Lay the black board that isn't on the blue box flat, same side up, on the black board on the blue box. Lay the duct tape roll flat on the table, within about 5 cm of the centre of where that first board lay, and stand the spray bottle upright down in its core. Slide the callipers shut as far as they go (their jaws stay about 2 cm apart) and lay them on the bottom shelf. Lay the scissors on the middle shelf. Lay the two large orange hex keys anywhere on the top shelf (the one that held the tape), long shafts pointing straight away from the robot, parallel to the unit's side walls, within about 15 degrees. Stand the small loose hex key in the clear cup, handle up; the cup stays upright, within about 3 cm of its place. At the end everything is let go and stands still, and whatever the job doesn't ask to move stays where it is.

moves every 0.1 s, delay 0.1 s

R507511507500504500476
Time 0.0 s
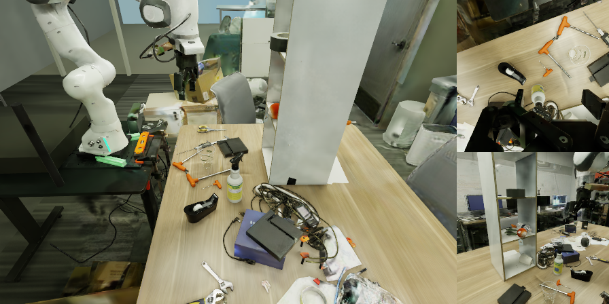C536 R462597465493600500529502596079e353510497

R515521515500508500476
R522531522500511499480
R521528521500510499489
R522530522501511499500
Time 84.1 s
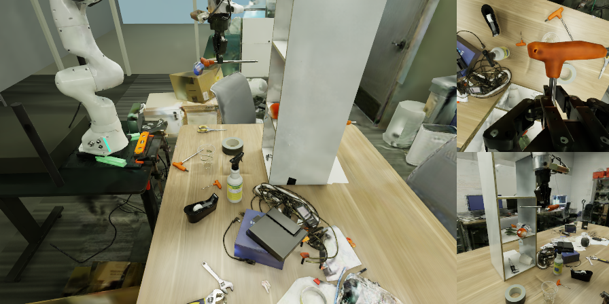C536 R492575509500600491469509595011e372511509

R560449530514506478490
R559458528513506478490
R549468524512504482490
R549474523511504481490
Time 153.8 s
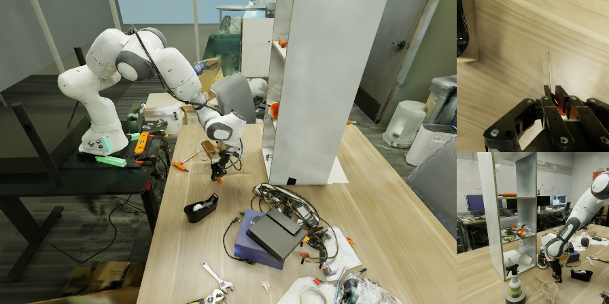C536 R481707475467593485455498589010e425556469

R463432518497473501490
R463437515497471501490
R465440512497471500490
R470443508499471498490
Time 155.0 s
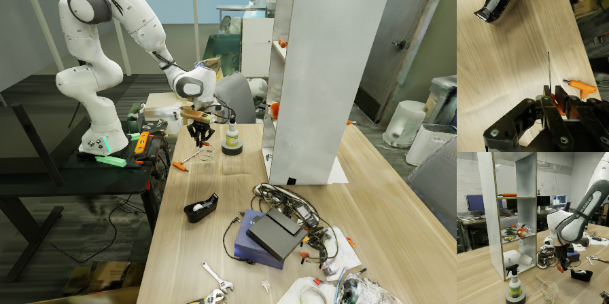C536 R466667487489598482405495530010e393519483

R508491511518479498490e490495501
R509494514518479499490e495499496
R510495516518479499490
R511497518519479499490
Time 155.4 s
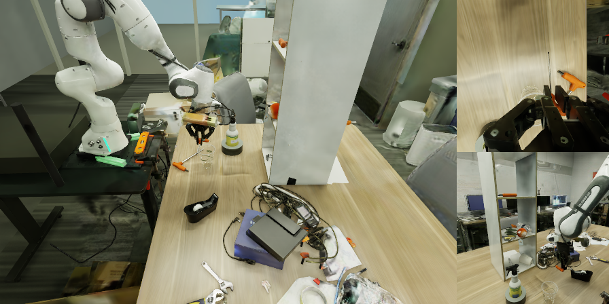C536 R466666490490599498401490508010e390518482

R511499520520479500490
R511501522521480501490
R513502523522480503490
R515502524522480503490
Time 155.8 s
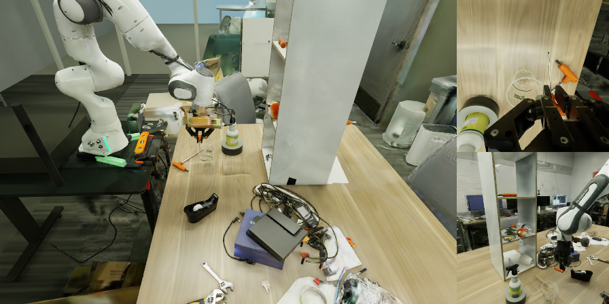C536 R465666495486598515402489482010e391520477

R517502526523480503490
R517503527524480504490
R516503527524481504490
R516503526523482504490
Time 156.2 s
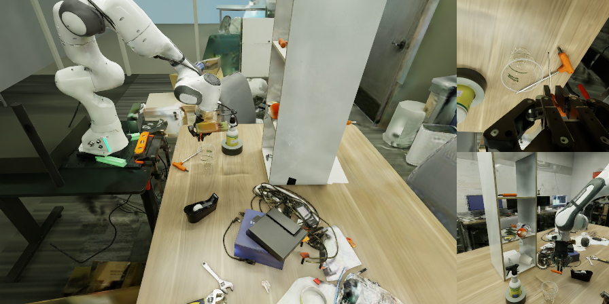C536 R466667500478594527408489462010e394525468

R515503524521484504490
R515503520518487503490
R514502514513491502490
R513502512511492502490
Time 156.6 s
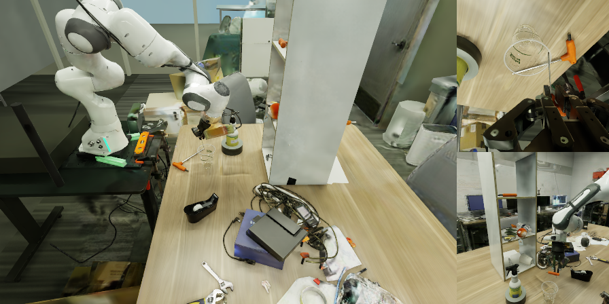C536 R467668507469586540416495446010e399533459

R511501510510492502490
R511501511509491502490
R511502511509491502490
R511503510508492502490
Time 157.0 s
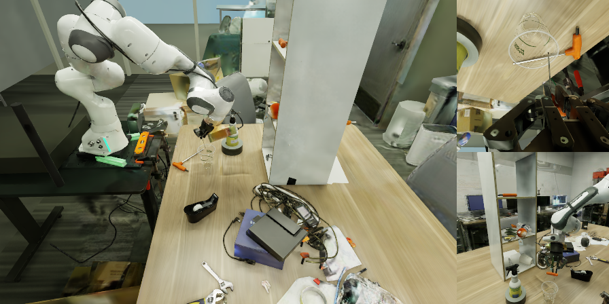C536 R467668510464582545420498440010e402538455

R510503506506494502490
R510503503503496501490
R509503500501497501490
R508503498
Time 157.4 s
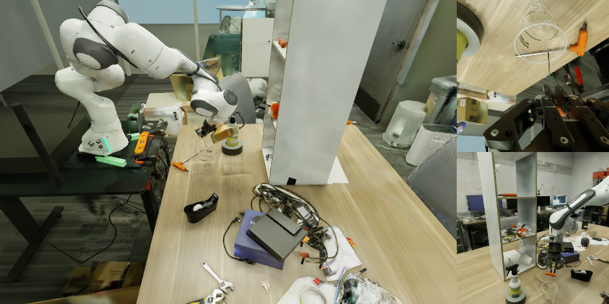C536 R468669512461579548423500437010e404541454

R508502498
R508502498
R507503498
R504503498
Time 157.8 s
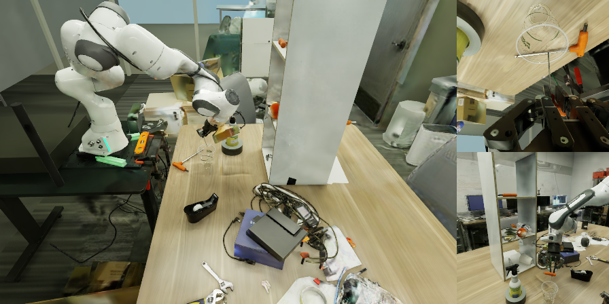C536 R469668512461579547424500435010e405542453

R502503498
R500502499
hold
hold
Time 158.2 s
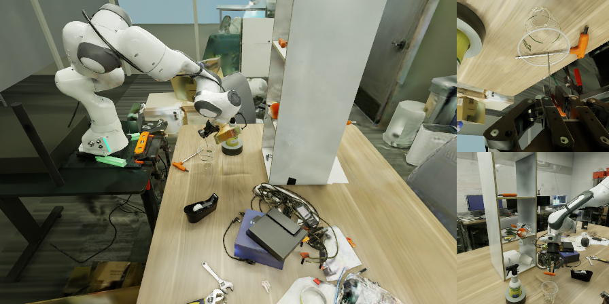C536 R470669511460579547424500435010e406543453

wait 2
R498514500
R497529500
R497534501
R500540503
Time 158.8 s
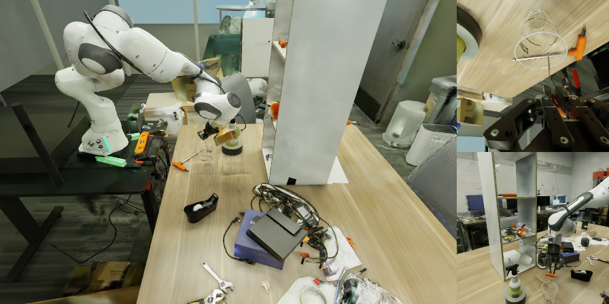C536 R469673510459579545425499434010e407545453

R503539505
R505531504502502498490
R506527504501502498490
R506523503
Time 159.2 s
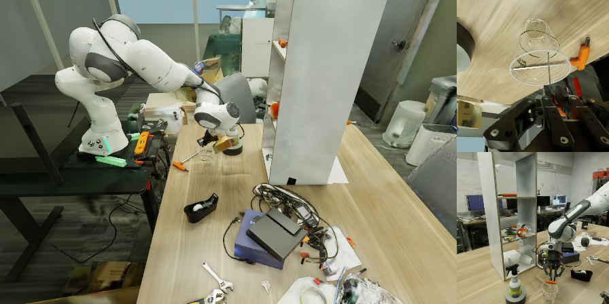C536 R467684511458579546425498434010e411551452

R506520502
R506518502
R505516503
R505514503
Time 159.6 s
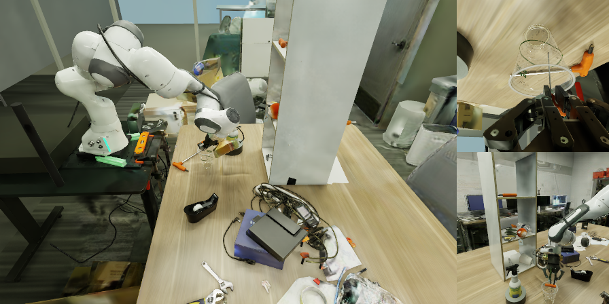C536 R468688511459579546425499434010e413554451

R505513503
R505512502
R505512502
R505510502
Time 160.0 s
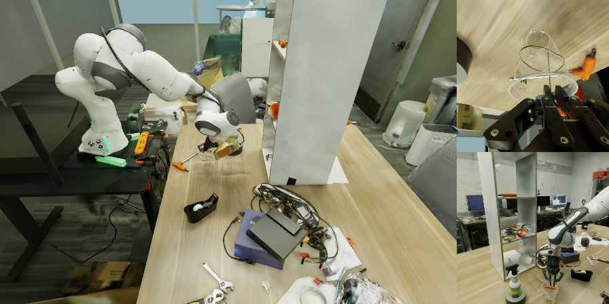C536 R468692511459579546425498434010e414557451

R505507502
R504505502
R504504502
R504503502
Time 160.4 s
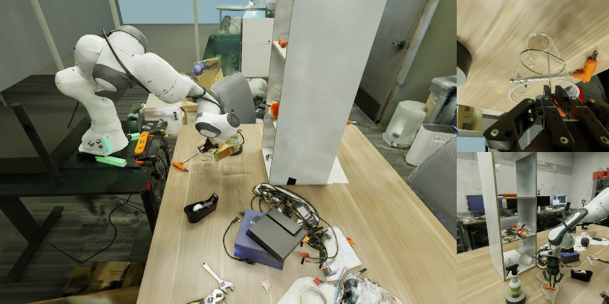C536 R468693511459578546424498435010e415558451

R504503502
R503502502
R501502502
hold
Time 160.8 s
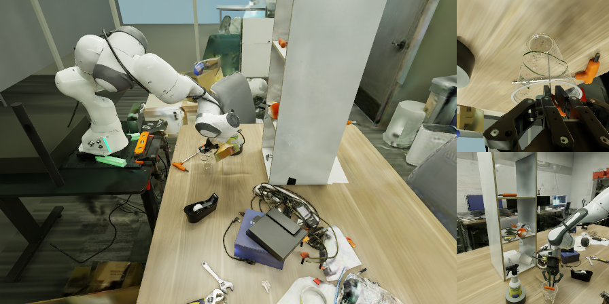C536 R469693511460579546424500435010e415558451

hold
hold
hold
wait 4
R499499500500500500514
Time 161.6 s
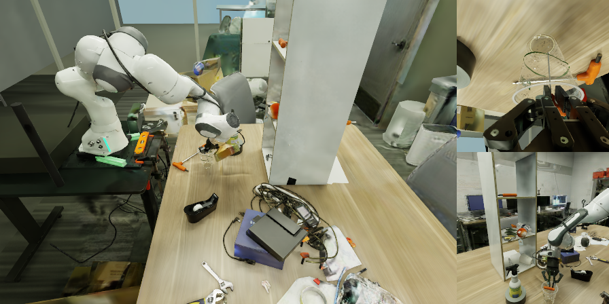C536 R469694512460579547424500435010e415558451

R499499499500500500509
R500499499500500500508
hold
hold
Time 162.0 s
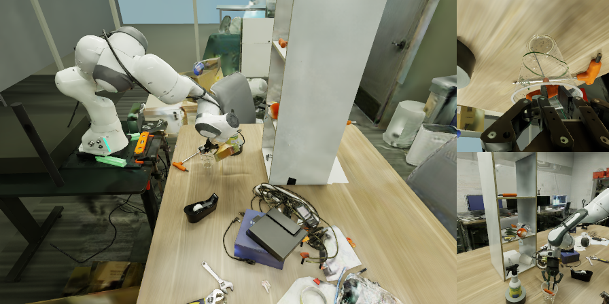C536 R469694512460579547424500435018e415558451

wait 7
R502487497
R503475495
R505454493
R504435493
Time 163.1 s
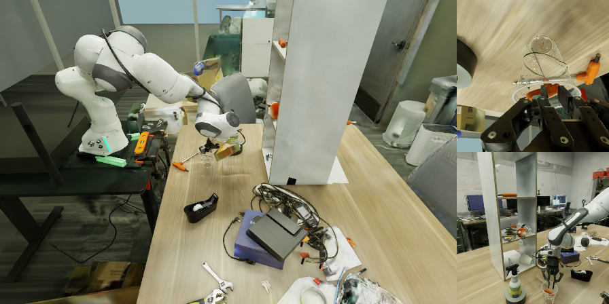C536 R471690510461580546424501435018e413555451

R502435497497504499500
R498443502492508497500
R491465509488513496500
R488484515485517494500
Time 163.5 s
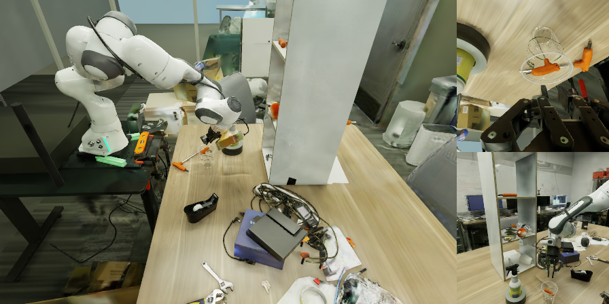C536 R474674509467583545420500440018e407545453

R485497518484519493500
R484503518483521493500
R484504517484522494500
R485504516483522494500
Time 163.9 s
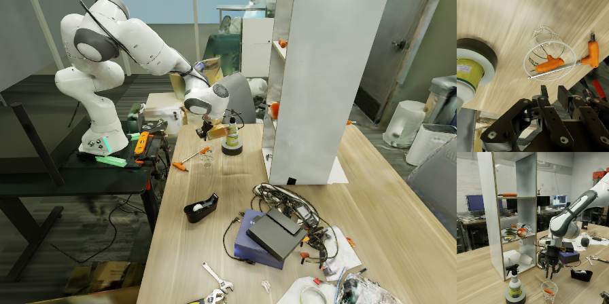C536 R472675514480590538411499455018e403536460

R484505515484523495500
R484505514484524495500
R482505514486526496500
R480506514488527497500
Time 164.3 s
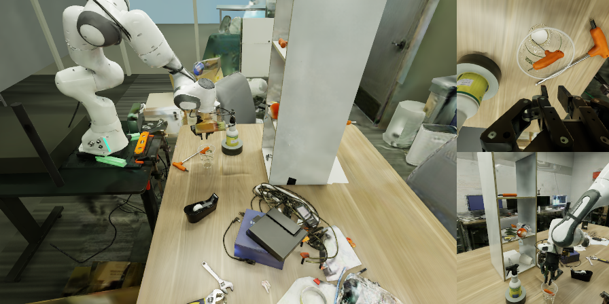C536 R467678520492596529403498477018e403529470

R478507513490527499500
R477508512491528500500
R477511509492528500500
R478512508492528500500
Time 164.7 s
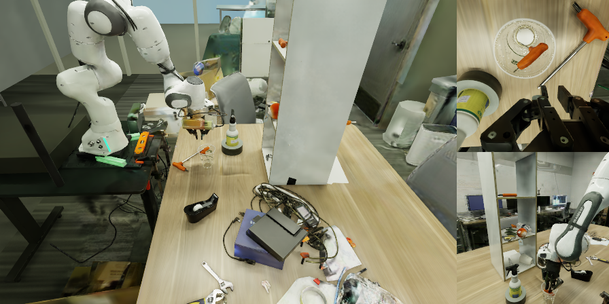C536 R461682525499598521400498504018e404526482

R477514505491528501500
R477516504491527502500
R479516502491526502500
R482514501492523502500
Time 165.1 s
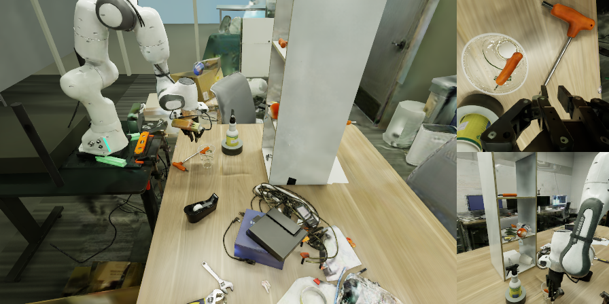C536 R453687526502599512405498531018e406525494

R485512500493520502500
R490508500496513501500
R492508499497511501500
R493509498497510502500
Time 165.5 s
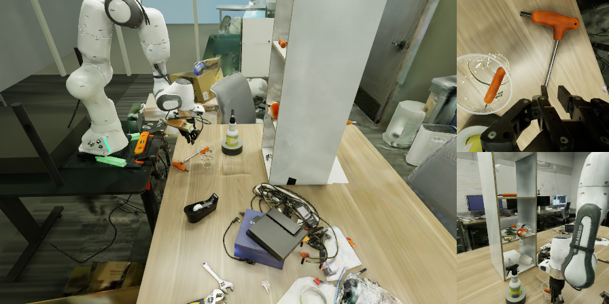C536 R449690526502600505412500548018e407526504

R492510497497510502500
R492511499497509502500
R491513501497509502500
R491514501497508502500
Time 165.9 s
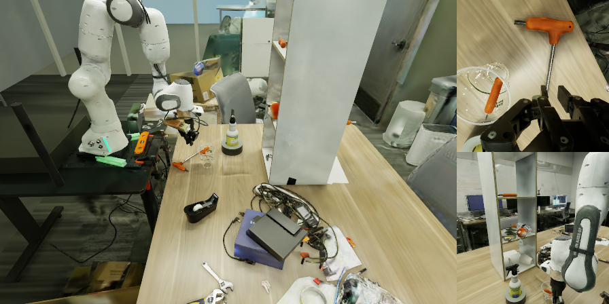C536 R447692525502600502417500556018e407526507

R492513501497507502500
R494511501498505502500
R497509501499503502500
R498508500
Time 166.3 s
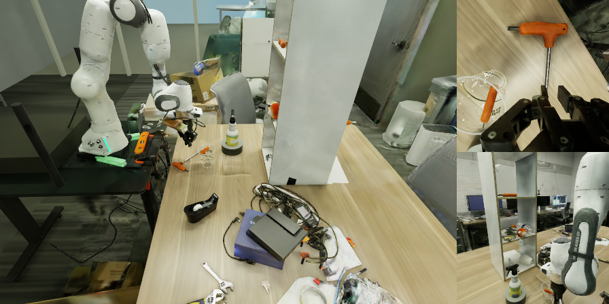C536 R445693525501600500420501560018e407527510

R499507500
R499507500
R499507500
R501505501
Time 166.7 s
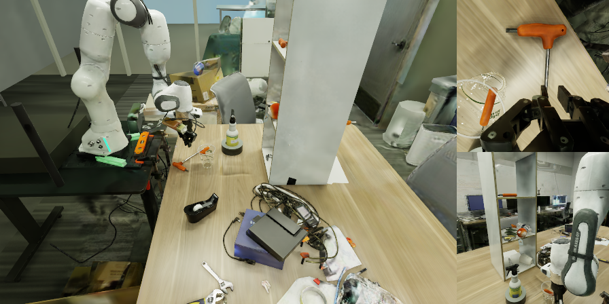C536 R445694525500600500421500561018e408527510

R502503502
R503502502
R502500501
hold
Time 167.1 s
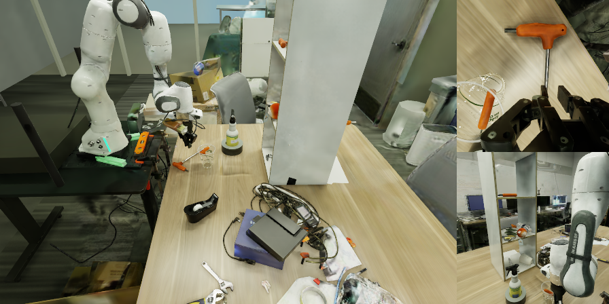C536 R445695525499600500421500561018e409528511

hold
hold
hold
R494512495500500500514
R489525490500500500514
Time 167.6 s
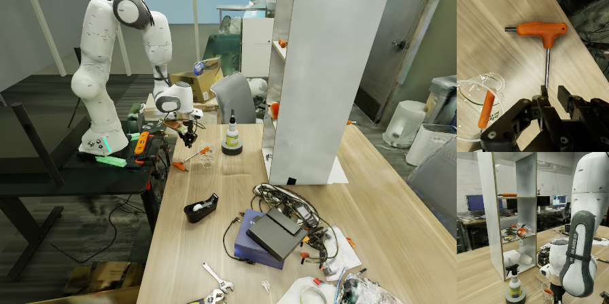C536 R445695525499600500421500561020e410529511

R488529489500499500511
R485535488
R486534488
R488531490
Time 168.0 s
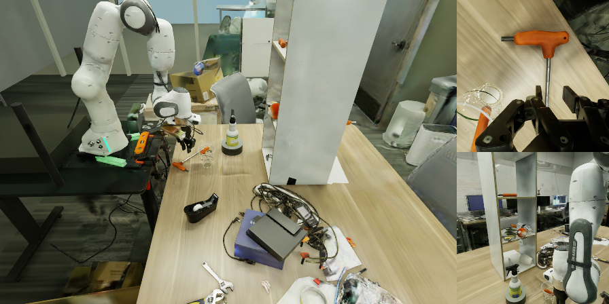C536 R441703521499600499421499562032e416535512

R491527492
R496519496
R500516498
R502514500
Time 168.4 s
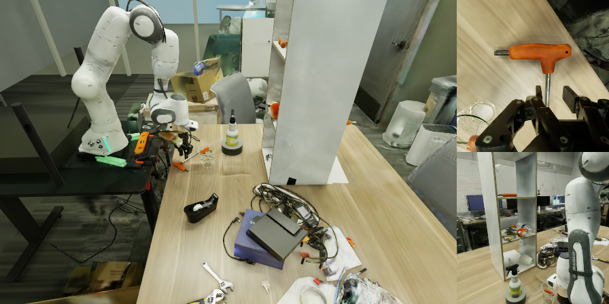C536 R439709519499600499421499562032e421541513

R503513501
R502513501
R501510501
R501510501
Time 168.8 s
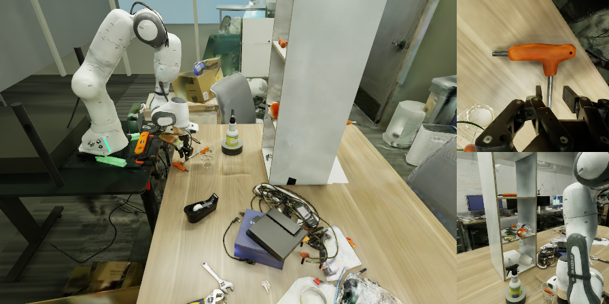C536 R439713519499600499421499561032e423544513

R501510501
R501511500
R501509500
R501506500
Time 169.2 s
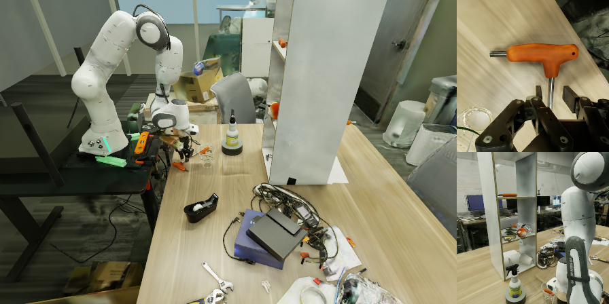C536 R439715519499600499421499561032e425546514

R501504500
R501502501
hold
hold
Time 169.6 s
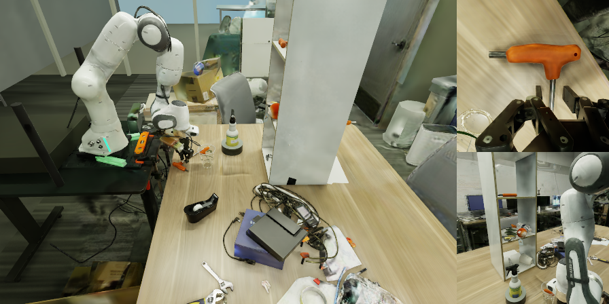C536 R439716519499600499421499561032e426547514

hold
hold
hold
hold
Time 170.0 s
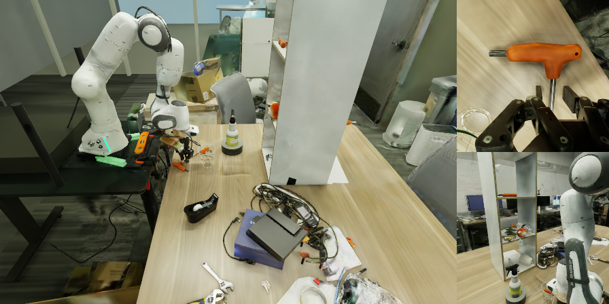C536 R439716519499600500420500560032e426548514

hold
hold
R500500500500500500467
R500501500500500500467
R500501500500500500471
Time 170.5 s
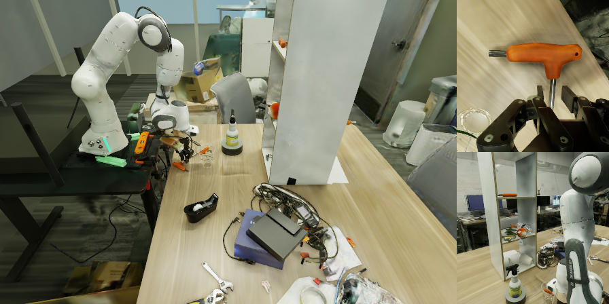C536 R439716519499600500420500560020e426548514

R500501500500500500480
R502477501500501500489
R503452502500501500491
R511430506500503500491
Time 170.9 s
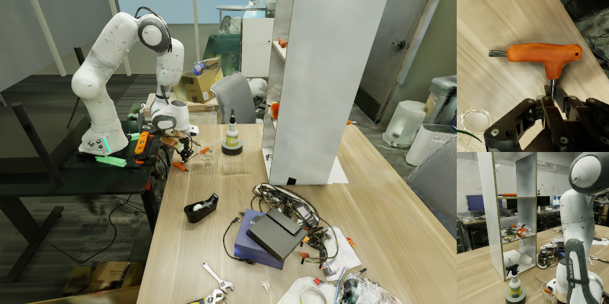C536 R440716520500600500420500560009e424546514

R516413509499505501491
R510425509500505501491
R511424510500508501491
R511425510500510501491
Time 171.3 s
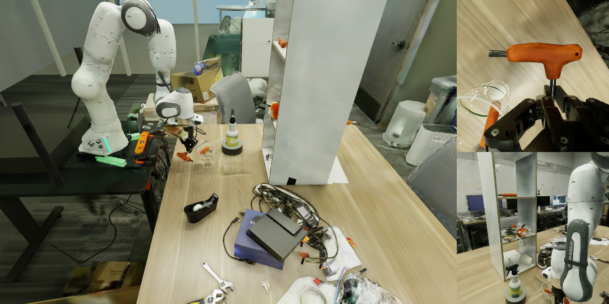C536 R447699522501600499421501562009e413532512

R516421510500512501491
R522415509501512500491
R526412507501513499491
R527411504501513499491
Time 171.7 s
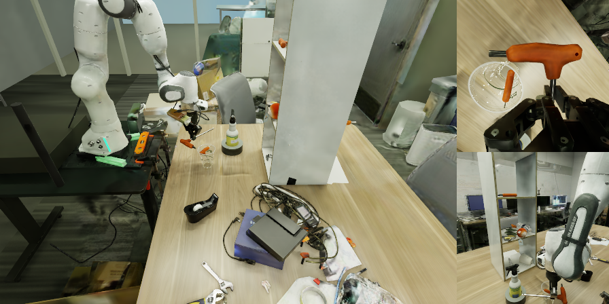C536 R454680526501600499427501568009e397520508

R527412500502513498491
R527414498502514497491
R527415494503514495491
R526417491504514495491
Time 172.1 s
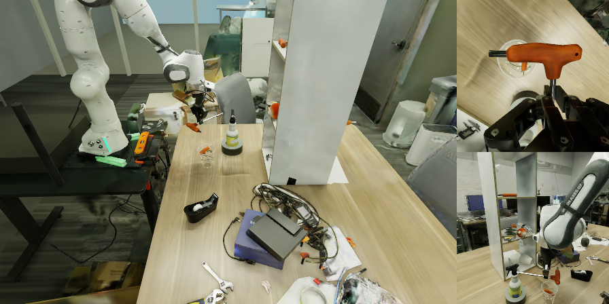C536 R465657527505600501434502575009e380513505

R525418486504514493491
R525419483505514493491
R525420477506515491491
R524421474506515490491
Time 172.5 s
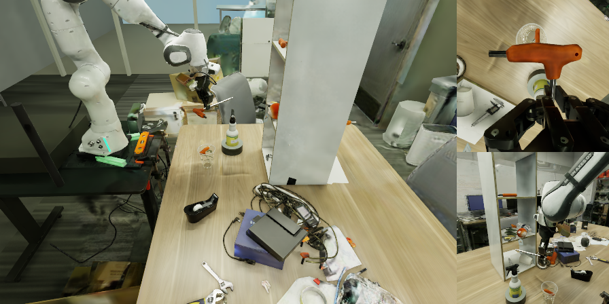C536 R475635524513599505444504583009e367510502

R524423468507515488491
R523425466507515488491
R525427466508514487491
R528429467508514487491
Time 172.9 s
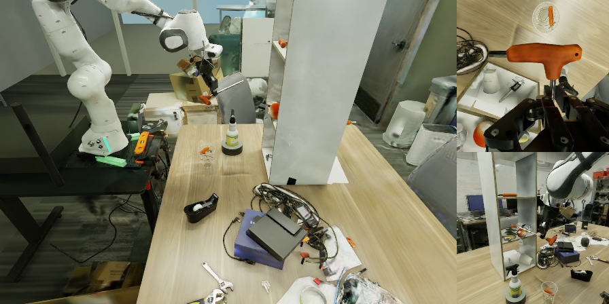C536 R487611514530595509458505590009e357509500

R534431470508513486491
R539432473507512485491e493500494
R546435477507512485491e504500495
R551437480507512485491
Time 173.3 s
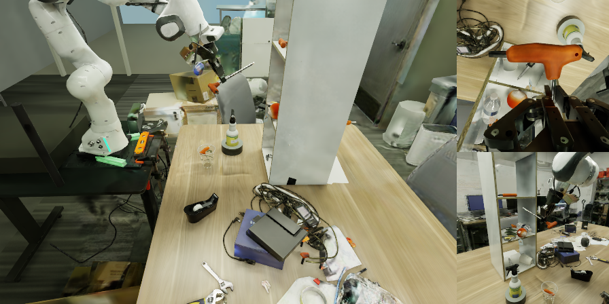C536 R496594506543590511468504595009e354510499

R558441487507512485491
R564445491507512486491
R570450495506511486491
R575453497506511487491
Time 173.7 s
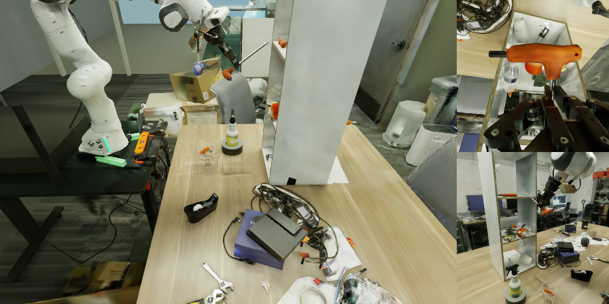C536 R513575500560580509480503598009e359510498

R570460499505509489491
R564466502504508490491
R558469504504507491491
R545476504503505494491
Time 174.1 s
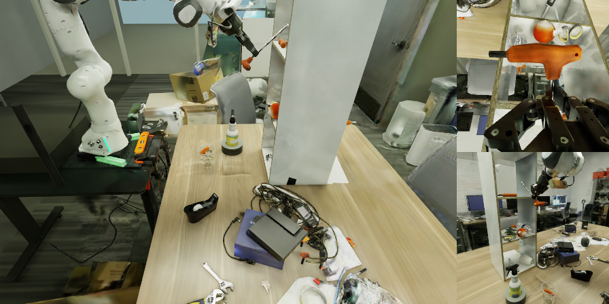C536 R531565500569572507488501599009e370510499

R548467504502505495491
R555457503501505495491
R561444503501504496491
R563438503501503498491
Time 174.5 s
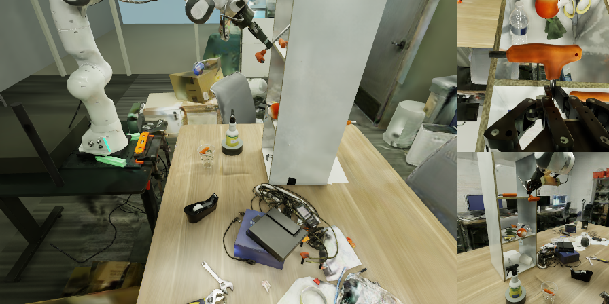C536 R542558501573568506491501600009e379512499

R548454502
R533471500
R519487498
R509494497
